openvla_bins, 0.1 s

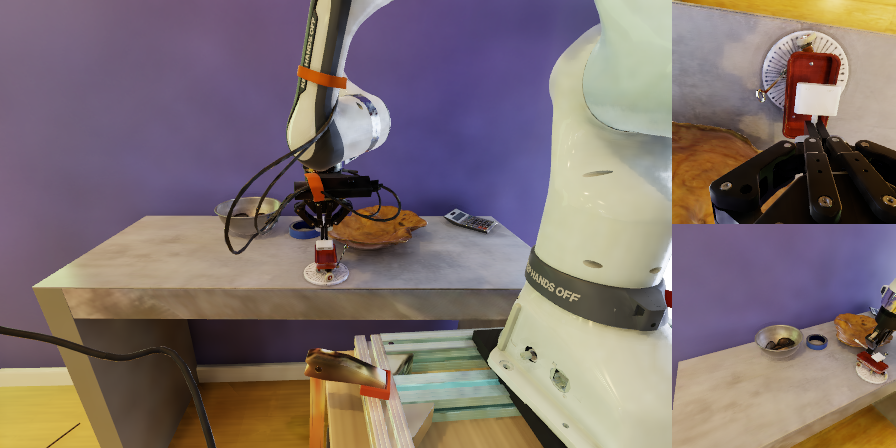R -28 25 733, -1 84 54, -99 6 -10, 4. Camera 387, 0 -93 -37

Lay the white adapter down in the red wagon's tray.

129 133 128 129 128 128 0
